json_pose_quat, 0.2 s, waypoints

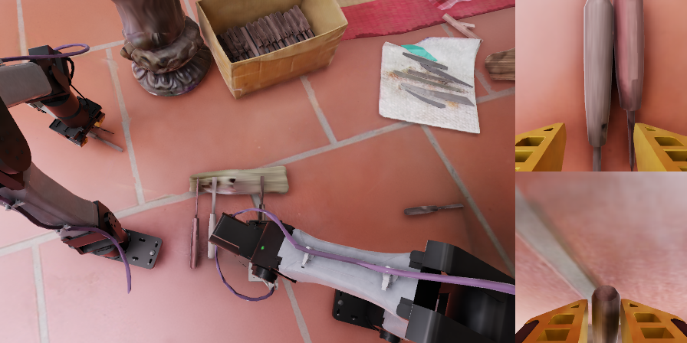R 111 -12 25, 36 9 -93, -24 97 -1, 17. L 245 479 26, 5 17 -98, 98 -22 1, 42. Camera -5 -6 709, 35 5 -94, 24 -97 3
{"right": {"position": [0.111, -0.012, 0.025], "rotation": [0.189, -0.120, 0.974, 0.021], "gripper": 0.017}, "left": {"position": [0.245, 0.479, 0.026], "rotation": [0.049, -0.778, -0.622, -0.072], "gripper": 0.042}}

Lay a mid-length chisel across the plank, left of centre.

{"right": {"position": [0.113, -0.012, 0.020], "rotation": [0.189, -0.119, 0.975, 0.017], "gripper": 0.000}, "left": {"position": [0.236, 0.475, 0.014], "rotation": [0.053, -0.779, -0.621, -0.060]}}
